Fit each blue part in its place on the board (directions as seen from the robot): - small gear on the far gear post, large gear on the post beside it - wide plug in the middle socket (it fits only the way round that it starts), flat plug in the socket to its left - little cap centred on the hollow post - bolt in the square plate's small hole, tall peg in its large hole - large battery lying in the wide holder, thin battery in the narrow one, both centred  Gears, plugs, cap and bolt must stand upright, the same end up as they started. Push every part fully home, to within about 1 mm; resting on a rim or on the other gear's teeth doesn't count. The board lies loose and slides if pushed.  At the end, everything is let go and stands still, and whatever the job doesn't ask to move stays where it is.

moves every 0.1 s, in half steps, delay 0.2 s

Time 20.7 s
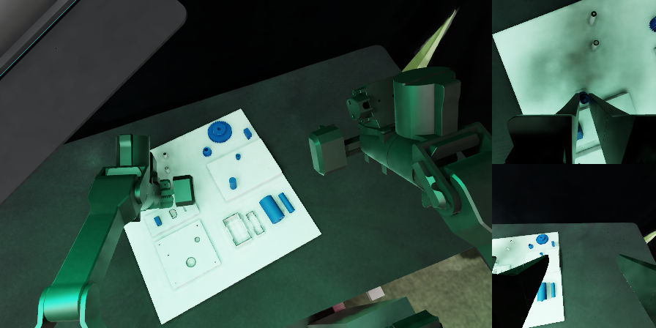C565 R539617326475564573594499533086 L446679316496594533599500514010

hold
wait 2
L500506500
L500510500
L500506500
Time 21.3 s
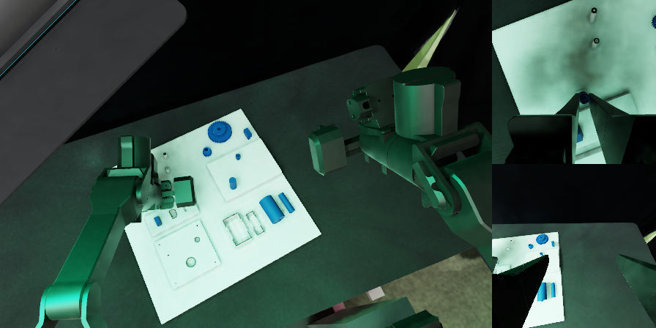C565 R539617326475564573594499533086 L447680316496594533599500514010

hold
hold
hold
hold
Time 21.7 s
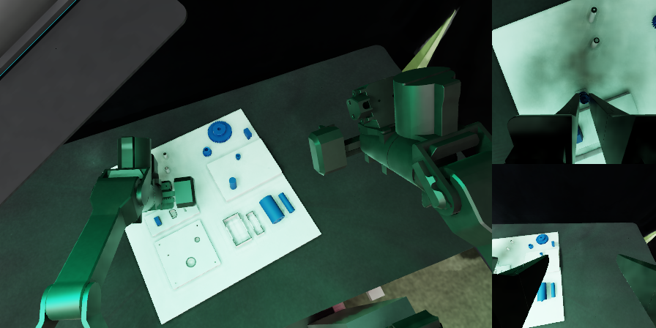C565 R539617326475564573594499533086 L447680316496594533599500514010

hold
hold
L500506500
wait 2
R500500500500500500464 L500500500500500500514
R500500500500500500464 L500496500
R500500500500500500478 L498498499499500502513
L500496500
R500500500500500500506
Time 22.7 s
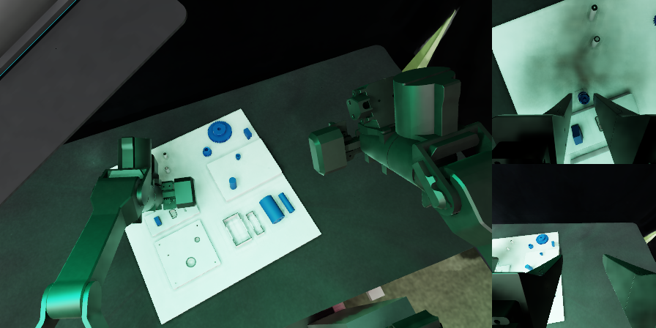C565 R539617326475564573594499533047 L447681316496595532599499514025

hold
hold
hold
hold
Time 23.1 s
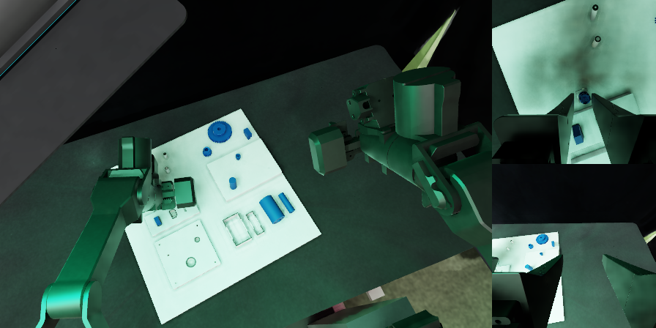C565 R539617326475564573594499533049 L446681316496595532599500514022

L499494502501500498528
L499492502501500498528
L502490501500500500515
L501490498
L500490500
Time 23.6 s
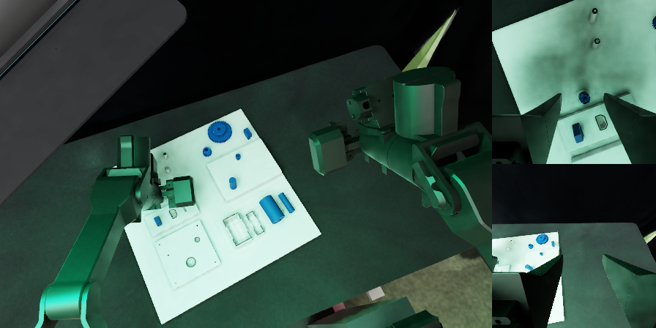C565 R539617326475564573594499533049 L446679316496594533599500514050

L500492500
L502496501
hold
hold
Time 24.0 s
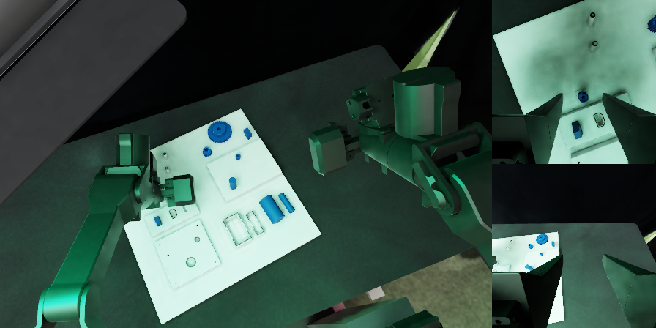C565 R539617326475564573594499533049 L447678316496594533599500514050

hold
L495492496502498501500
L482464490506496501500
L464424482515492500500
L446392468523490501500
L440372452527488503500
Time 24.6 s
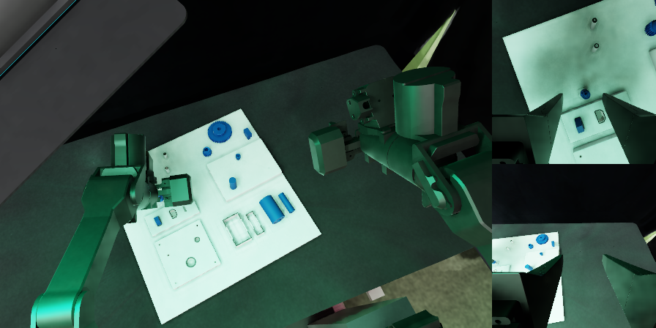C565 R539617326475564573594499533049 L444673315495593536599500515050

L436362436530486506500
L438360421532484507500
L444370408531484509500
L454384404529486508500
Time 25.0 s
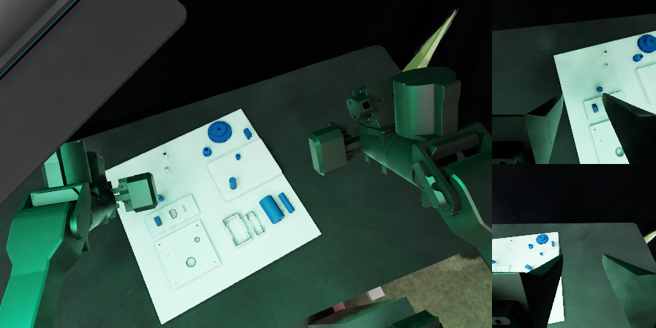C565 R539617326475564573594499533049 L432647305488584552597498524050

L464402406528486510500
L475424417525488508500
L485448435517492507500
L493468460509496504500
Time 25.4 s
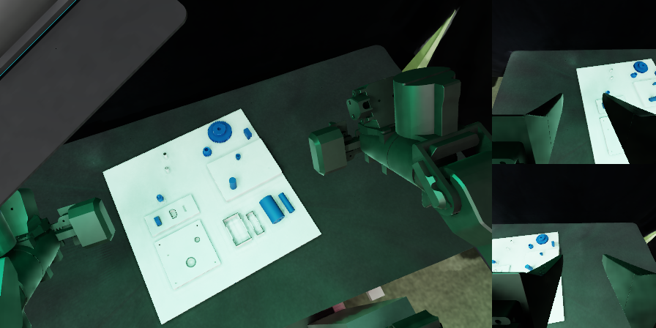C565 R539617326475564573594499533049 L423624287477571567594498534050

L498488484
hold
hold
hold
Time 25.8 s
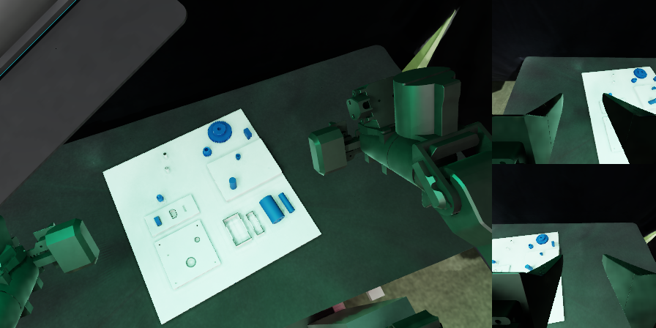C565 R539617326475564573594499533049 L421618280473566570593499537050

hold
R495508502496498498500
R477534503486496496500
R457566503472492494500
R437598499458488491500
R426620490448486484500
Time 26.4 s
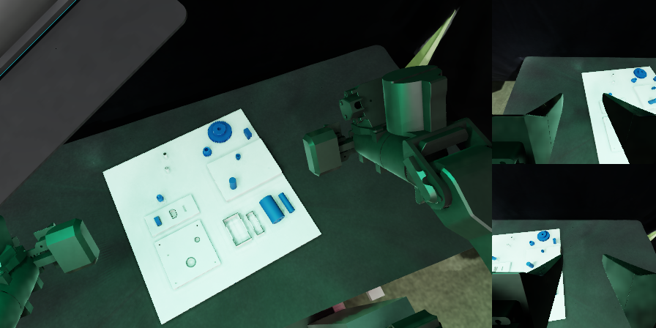C565 R536621326475569568593499536049 L421618280473566570593499537050

R423634476444486478500
R427638462444486474500
R436632451446488473500
R446620444453488473500
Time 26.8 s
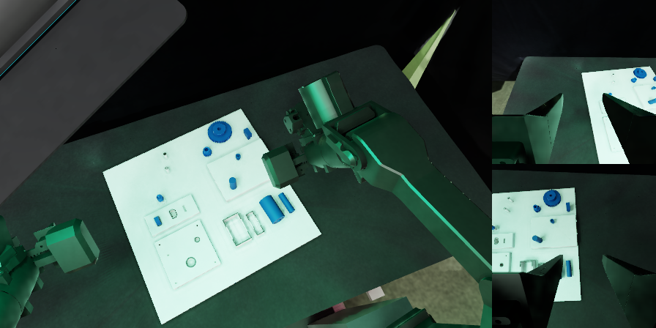C565 R520649322481593532589502545049 L421618280473566570593499537050

R460600446461490474500
R474576454470492478500
R484544471482494486500
R494518489492498492500
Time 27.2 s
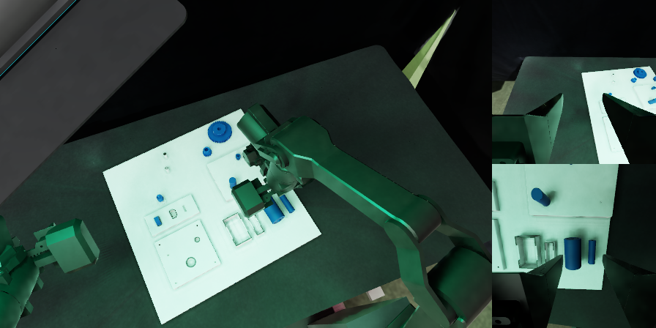C565 R512668312496600506586500550049 L421618280473566570593499537050

hold
hold
hold
hold
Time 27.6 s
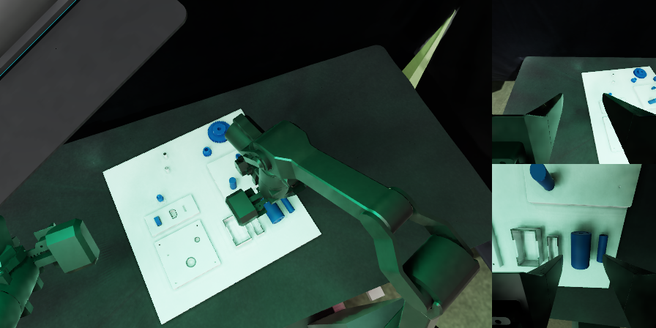C565 R511672309500600501586499552049 L421618280473566570593499537050

R502510496
R502520496499502502500
R504526495
R503524497
R502514496
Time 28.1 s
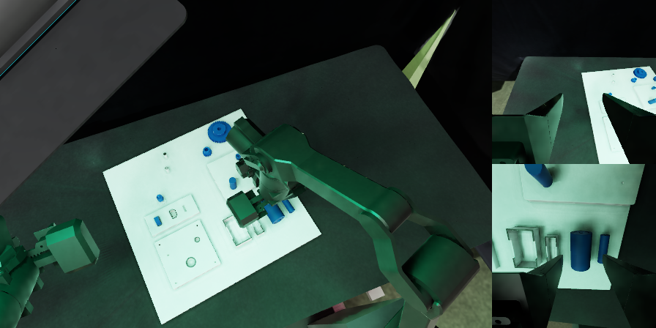C565 R511675309500600500586500551049 L421618280473566570593499537050

R501514498498500499495
R500516500498500499495
R501516498
R500512500
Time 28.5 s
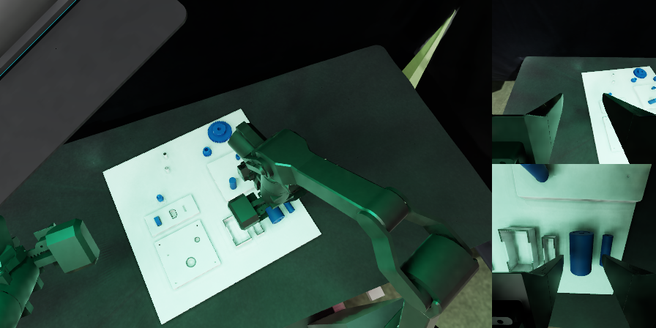C565 R512678309500600500586500551045 L421618280473566570593499537050

R500512500
R501508498500500500495
R500504500500502500495
R500502500500500500460
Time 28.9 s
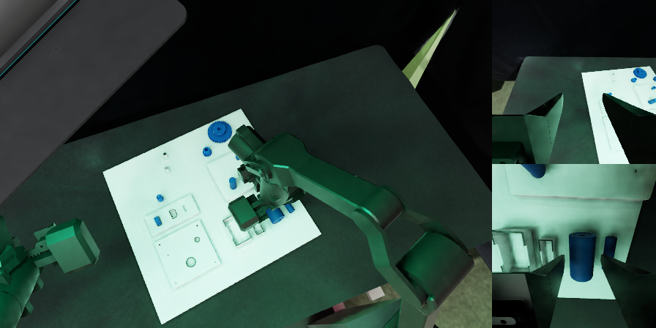C565 R512680309500600500586500551043 L421618280473566570593499537050

R500500500500500500461
R500500500500500500471
R500500500500500500473
R501494498500500500473
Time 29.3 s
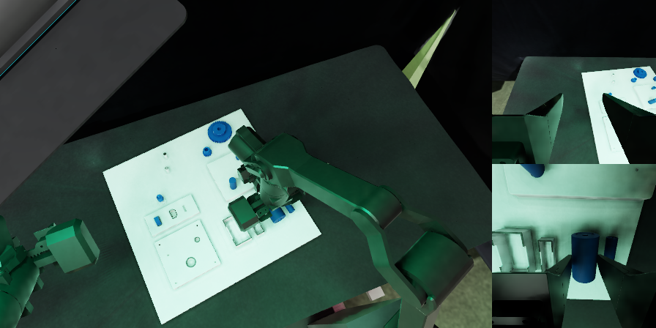C565 R512680308500600500586500551028 L421618280473566570593499537050

R501486498500500500473
R500480500
R502480501
R502478501
